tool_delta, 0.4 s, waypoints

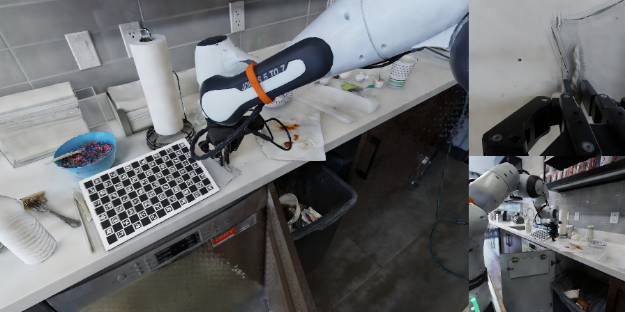R -58 512 579, 0 100 0, -89 0 -45, 17. Camera 525, -3 65 76, 100 5 0

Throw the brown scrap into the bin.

R510493464501500501483
